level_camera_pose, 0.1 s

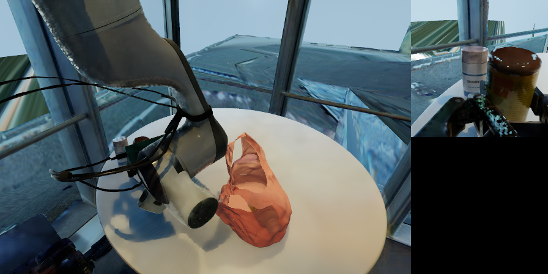R -181 424 577, -53 21 82, 84 0 54, 50. Camera 525, 1 53 85, 100 -1 0
R455606394447521582584500554050

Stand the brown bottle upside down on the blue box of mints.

R455607394447520582584500554009
